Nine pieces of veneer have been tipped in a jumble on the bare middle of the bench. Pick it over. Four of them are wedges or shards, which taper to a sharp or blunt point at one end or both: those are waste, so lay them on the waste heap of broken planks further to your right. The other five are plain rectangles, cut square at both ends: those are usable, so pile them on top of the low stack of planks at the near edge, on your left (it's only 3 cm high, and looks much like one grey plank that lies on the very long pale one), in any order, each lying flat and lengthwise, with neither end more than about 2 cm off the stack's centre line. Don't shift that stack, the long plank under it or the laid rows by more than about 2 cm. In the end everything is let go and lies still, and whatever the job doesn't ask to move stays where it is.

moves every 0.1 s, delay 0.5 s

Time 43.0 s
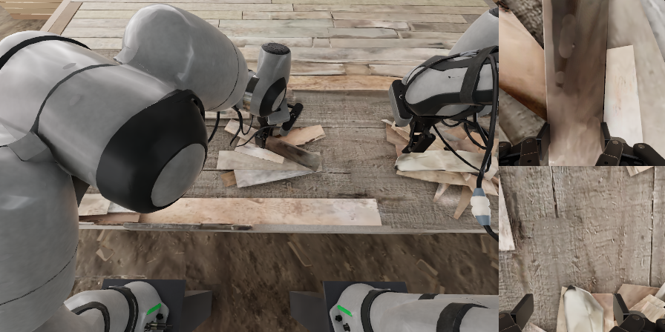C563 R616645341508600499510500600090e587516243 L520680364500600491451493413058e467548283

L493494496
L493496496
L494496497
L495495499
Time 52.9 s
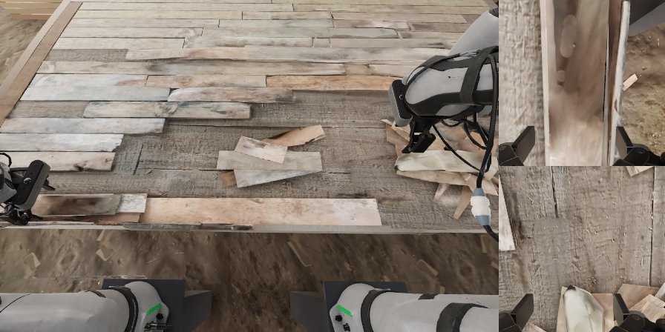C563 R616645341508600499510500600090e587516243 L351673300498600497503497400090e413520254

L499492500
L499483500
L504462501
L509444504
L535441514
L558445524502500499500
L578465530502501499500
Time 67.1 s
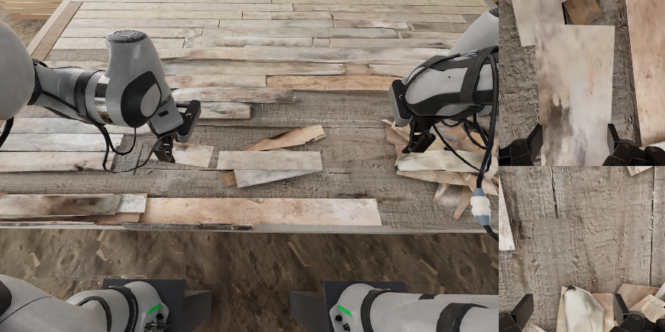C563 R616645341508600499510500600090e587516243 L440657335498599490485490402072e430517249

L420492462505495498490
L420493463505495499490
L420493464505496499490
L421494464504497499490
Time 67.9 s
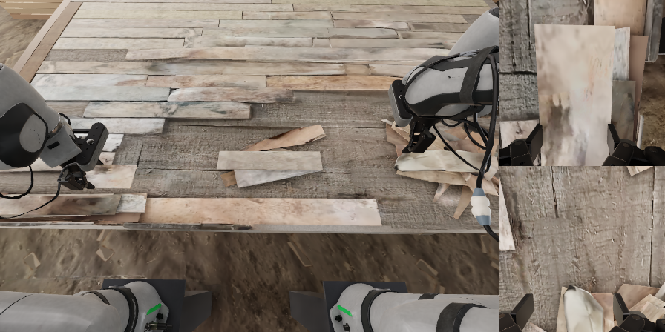C563 R616645341508600499510500600090e587516243 L385657314496600493501493400072e418515231

L458536488
L473545495
L485541500
L491534503498502501490
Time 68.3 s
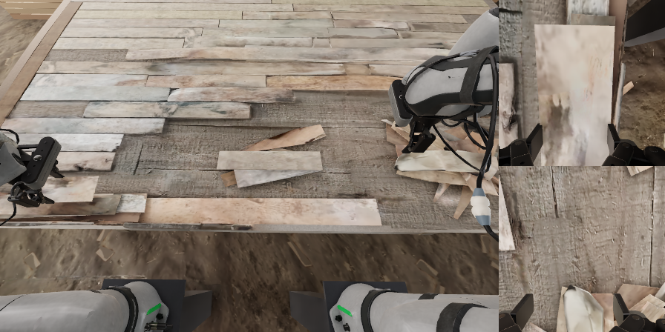C563 R616645341508600499510500600090e587516243 L362656303497600496504497400072e415516231

L494523504
L496513505
L497507505
L498504504
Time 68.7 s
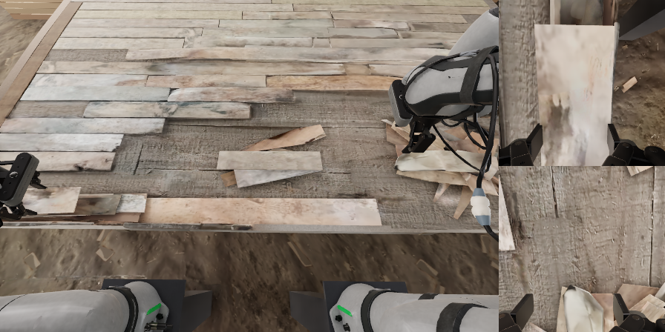C563 R616645341508600499510500600090e587516243 L352666299498600498504498400072e413517241

L499503504
L499503503
L499502503
L498502502
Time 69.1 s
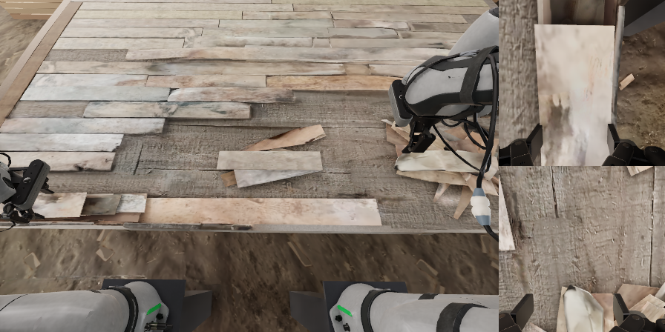C563 R616645341508600499510500600090e587516243 L351672299497600495503495400072e413519251

L498502502
L498502502
L498502501
L498501501
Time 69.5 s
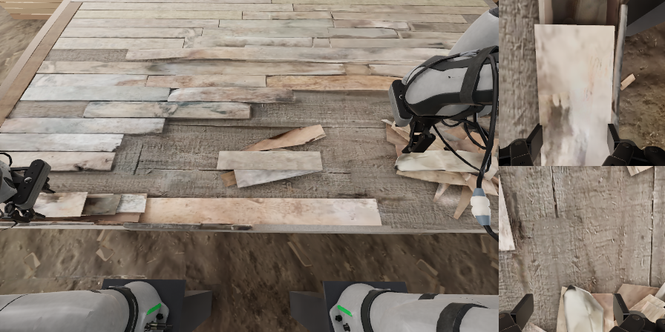C563 R616645341508600499510500600090e587516243 L351672299497600496503496400072e413519253

L499501500500500500518
L499500500500500500518
L500500500500500500518
L500499500500500500507
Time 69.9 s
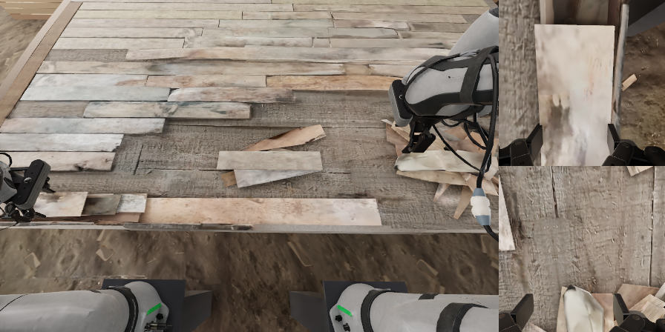C563 R616645341508600499510500600090e587516243 L351672299498600497503497400072e413519253

hold
hold
hold
hold
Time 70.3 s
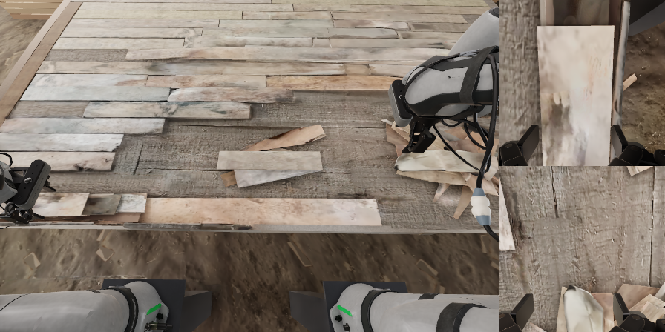C563 R616645341508600499510500600090e587516243 L351673300497600497502497400090e413520254

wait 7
L501492499
L501483499
L505464501
L512445502
L538438510503498497500
L562439516504498496500
L585457520504499496500
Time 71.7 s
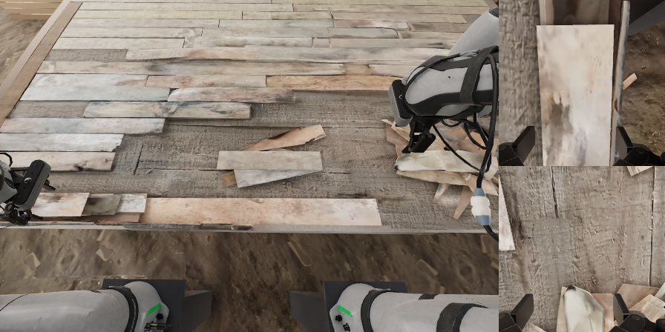C563 R616645341508600499510500600090e587516243 L350672300496600496501496400090e413519251

L599476521503500496500
L604492520502501497500
L602500518
L599503517498501498500
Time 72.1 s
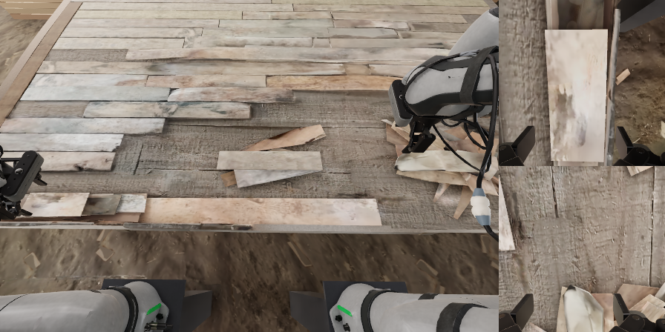C563 R616645341508600499510500600090e587516243 L353659302495600493502493400090e414517239

L597501518498501498500
L597500519498500497500
L597499519498500496500
L596501518497500496500
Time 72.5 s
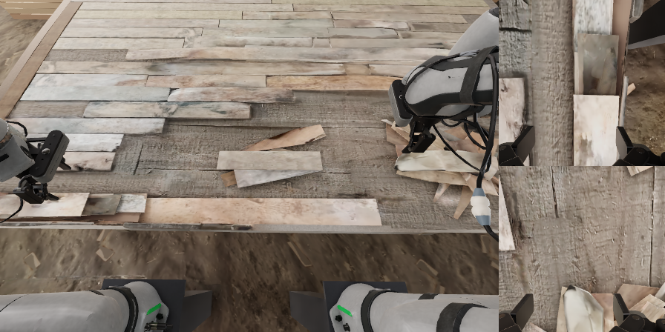C563 R616645341508600499510500600090e587516243 L381654310498600496502496400090e418515225

L594502518497500496500
L592504520496499497500
L592506523495499498500
L592507524494499498500
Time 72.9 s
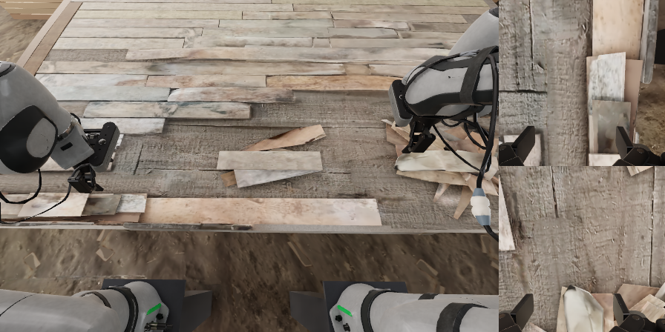C563 R616645341508600499510500600090e587516243 L408654317498600495500495400090e420515227

L592508525494500499500
L592509526494500499500
L592509526494500499500
L593509525495499499500
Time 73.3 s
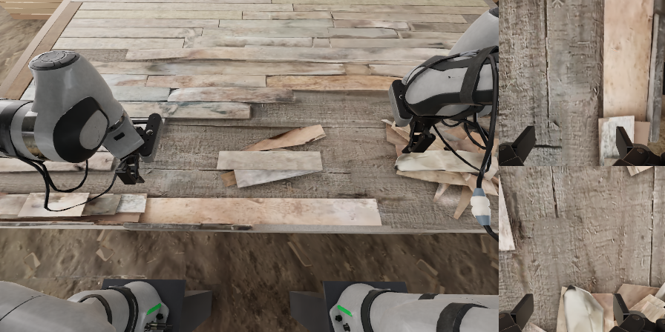C563 R616645341508600499510500600090e587516243 L435653322502600495498495400090e424515232

L593509525495499499500
L593509525495499499500
L593509525495499499500
L593509525495499499500
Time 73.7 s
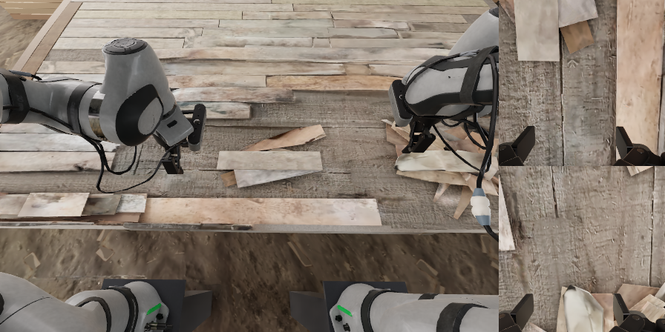C563 R616645341508600499510500600090e587516243 L462654330503600493496493400090e431516243

L594510525495499499500
L587517522495498500500
L581524520496498500500
L561534513496498500500
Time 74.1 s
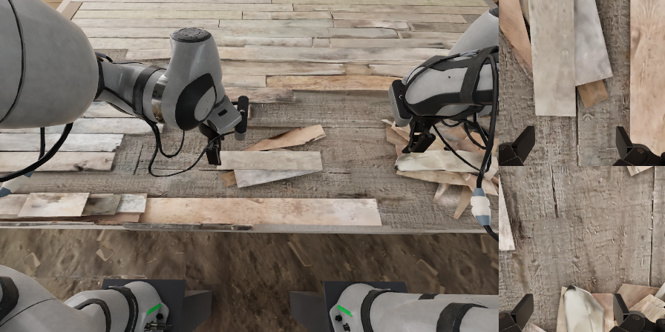C563 R616645341508600499510500600090e587516243 L488654337504600491495492400090e442520255

L543542507497498500500
L524539502497498501500
L513532501
L509519501
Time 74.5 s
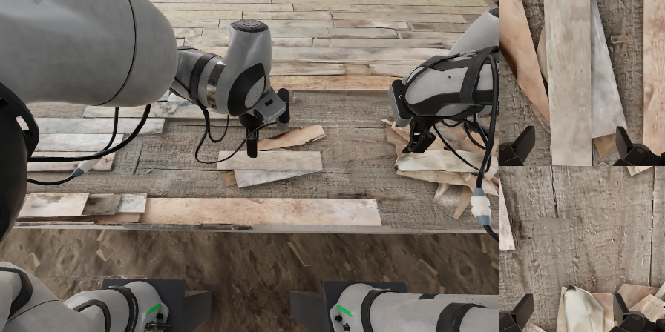C563 R616645341508600499510500600090e587516243 L514656343505599490495490401090e452527266

L508508500
L507502500
L507501500
L506502499
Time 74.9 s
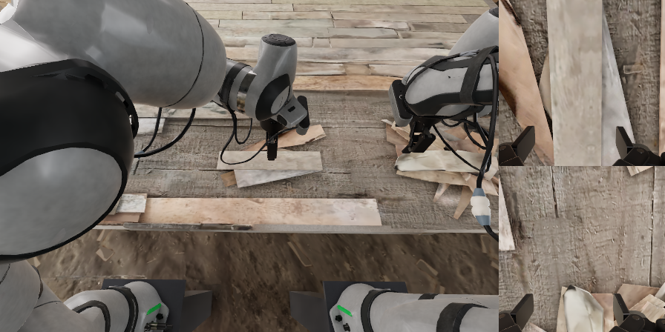C563 R616645341508600499510500600090e587516243 L523667345504599487495487401090e459534273

L506502498
L505502498
L504502499
L502503500
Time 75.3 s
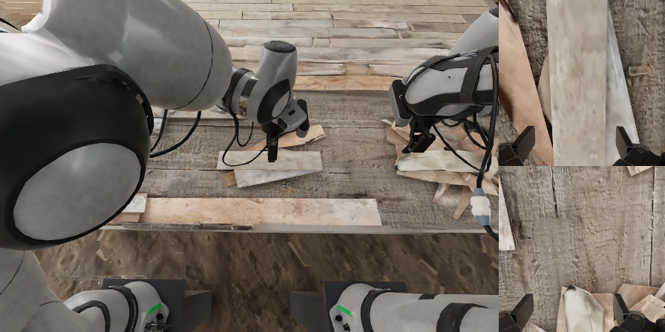C563 R616645341508600499510500600090e587516243 L523669345504599487495487401090e460536275

L500503502
L499502503
L499501502
hold
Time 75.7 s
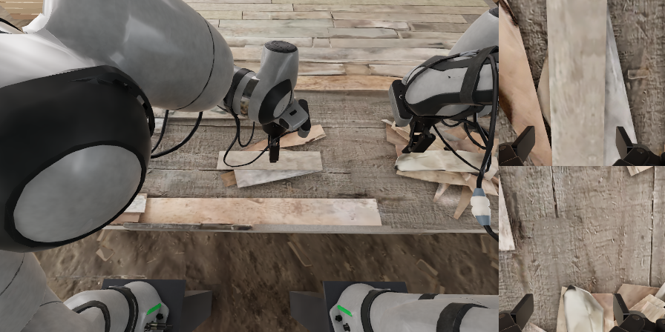C563 R616645341508600499510500600090e587516243 L524669344504599487496487401090e461536274

hold
hold
hold
hold
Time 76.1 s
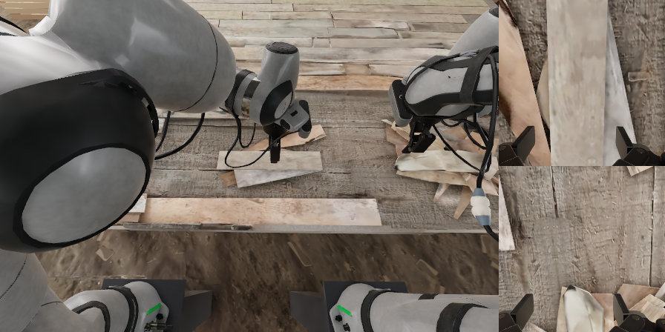C563 R616645341508600499510500600090e587516243 L524670345504599487497487401090e461536275

hold
L499505499
L500510499
L500519498
L500527497
L500529497
L500527496
L500520496
L500513497
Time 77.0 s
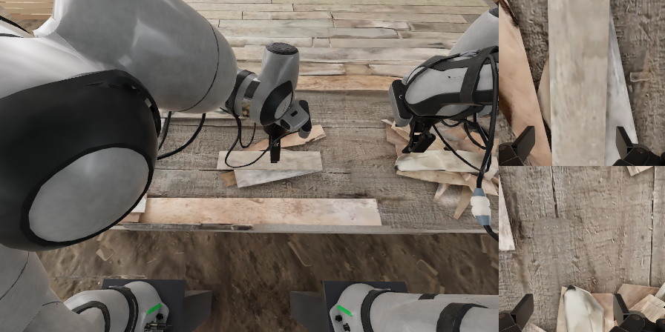C563 R616645341508600499510500600090e587516243 L525670345504599487497487401090e462537275

L501507498
L501504498
L502503498
L502504497
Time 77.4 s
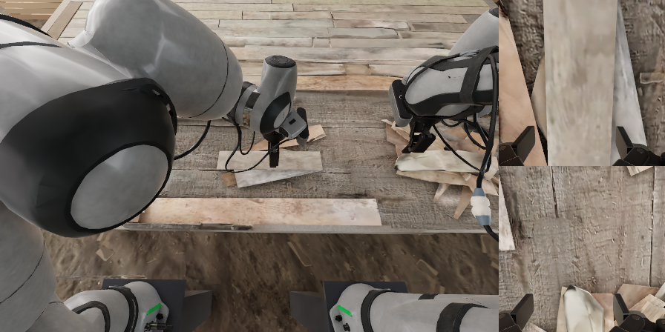C563 R616645341508600499510500600090e587516243 L524679345504599487497487401090e464540278

L501504497
L501504497
L501503497
L501503497
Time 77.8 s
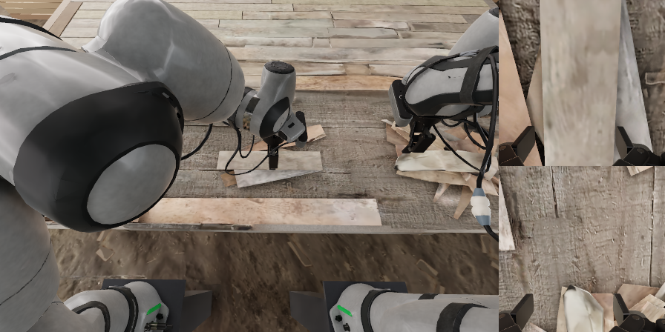C563 R616645341508600499510500600090e587516243 L524681344504599487497487401090e465542278

L501502498
L501501498
L501501498
L501500498
hold
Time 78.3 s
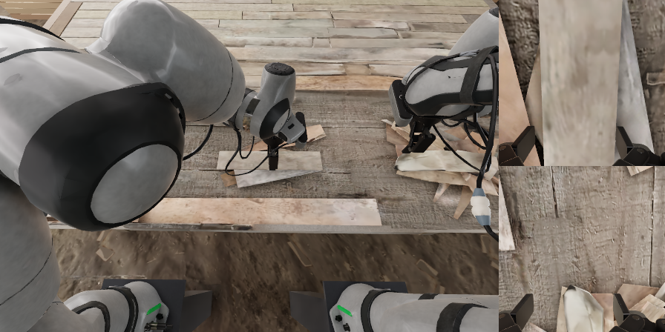C563 R616645341508600499510500600090e587516243 L524682344504599487497487401090e465542279

hold
L499500499499500500475
L499500500499500500475
L499500500499500500476
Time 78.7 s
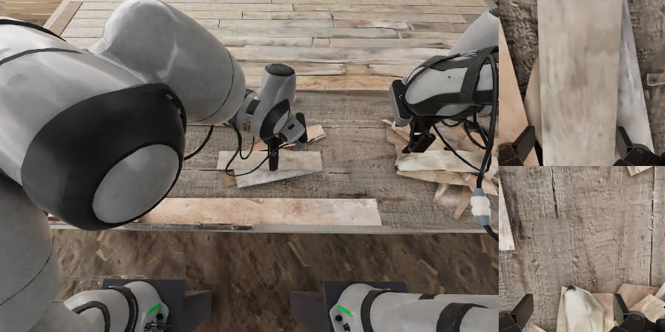C563 R616645341508600499510500600090e587516243 L525682344504599487497487401090e465542279

L498500500499500500489
L498500500499500500489
L498500500500500500489
hold
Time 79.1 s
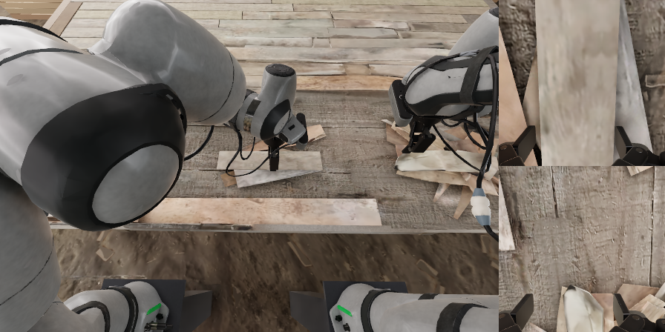C563 R616645341508600499510500600090e587516243 L525682344504599487497487401076e465542279

hold
hold
hold
L499494499
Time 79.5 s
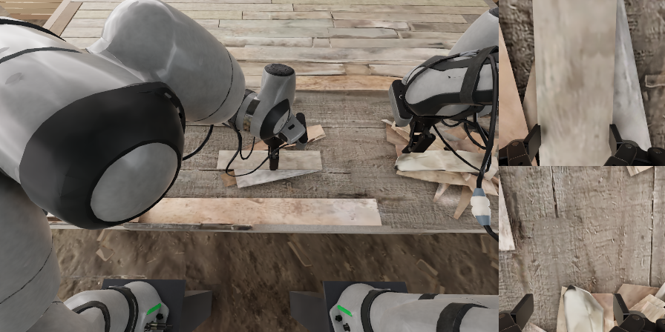C563 R616645341508600499510500600090e587516243 L525682344505599487497487401076e465542279

L499487499
L499475499
L499464499
L499461499
L499462498
L499471498
L498481497
L498488496
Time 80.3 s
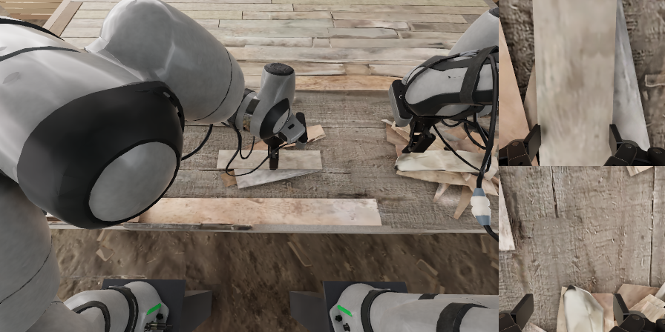C563 R616645341508600499510500600090e587516243 L525681344505599487497487401076e464541278

L497491496
L497491496
L498491496
L498491497
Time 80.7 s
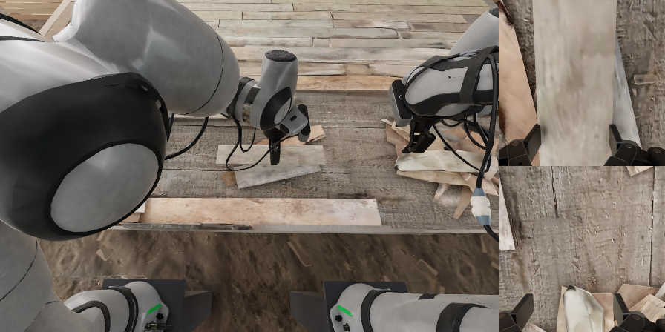C563 R616645341508600499510500600090e587516243 L525673345505599487496487401076e462538276

L498492497
L498495498
L498498498
hold
hold
